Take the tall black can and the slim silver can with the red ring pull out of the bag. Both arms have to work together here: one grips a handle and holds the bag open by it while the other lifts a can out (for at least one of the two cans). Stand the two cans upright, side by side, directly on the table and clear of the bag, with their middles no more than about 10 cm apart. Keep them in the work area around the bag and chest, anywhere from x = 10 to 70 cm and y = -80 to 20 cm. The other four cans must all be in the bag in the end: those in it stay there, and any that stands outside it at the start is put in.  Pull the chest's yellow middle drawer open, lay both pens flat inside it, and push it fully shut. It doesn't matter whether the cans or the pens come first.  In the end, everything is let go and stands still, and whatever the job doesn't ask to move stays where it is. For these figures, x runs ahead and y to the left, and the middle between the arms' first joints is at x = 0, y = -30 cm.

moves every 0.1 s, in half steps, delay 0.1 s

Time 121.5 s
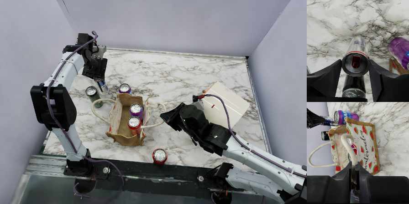C561 R513663326458551575563576483009 L431681386508591541598502478053

hold
hold
hold
hold
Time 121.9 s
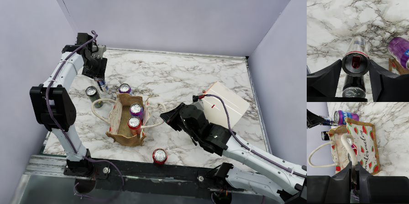C561 R513663326458551575563576483009 L431680386508591541597501477053

hold
L500510502500500500490
L501516506
L500524504
L500534500
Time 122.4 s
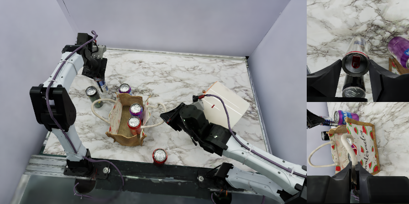C561 R513663326458551575563576483009 L431680386508591541597501477053

L500532500
L500520502
L499508508
L499510506
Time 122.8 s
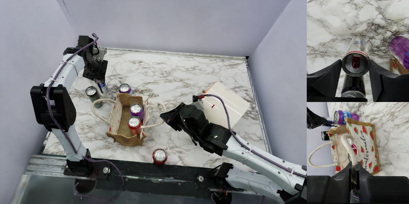C561 R513663326458551575563576483009 L431683385509591540597501477053

L500508504500500500521
L500508502498500500521
L500508500498500500520
L500510496
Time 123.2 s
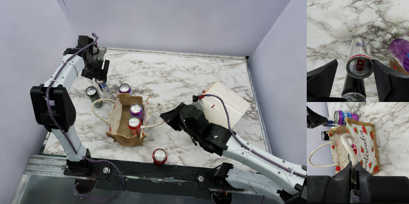C561 R513663326458551575563576483009 L431683387509590542597501477072

L499510494
L499510494
L499510494
R492500505499496492500 L499490486492500501500
R483502512498494484500 L498472480488500501500
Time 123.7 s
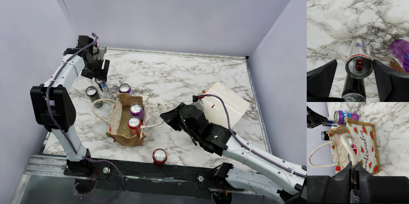C561 R513663326458551575563576483009 L431683387509590543597501477073

R475498515497496474500 L498442476486500501500
R473496511495500468500 L498414482490500501500
R484498506495502470500 L498426482490500501500
R480492502497504474500 L499434486490500501518
